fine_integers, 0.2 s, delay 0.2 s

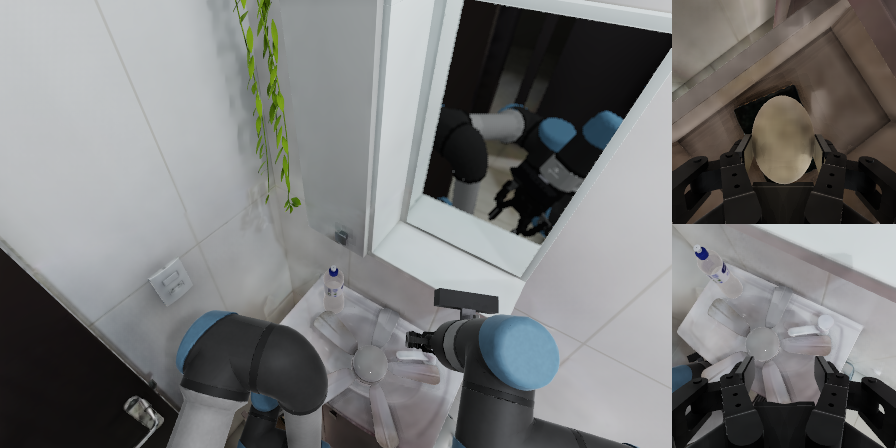R 307 -230 337, 44 -8 -89, -41 -90 -12, 54. L 476 69 -248, 15 -11 -98, -5 -99 11, 52. Camera 91 36 958, 66 -23 -72, -33 -94 0
30709,-22962,33724,-29571,6829,-7203,5382,47642,6896,-24850,30205,-707,2255,5178

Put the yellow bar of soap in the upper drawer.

30685,-22942,33709,-29558,6820,-7206,5404,47532,6901,-25384,30298,-716,2193,7441
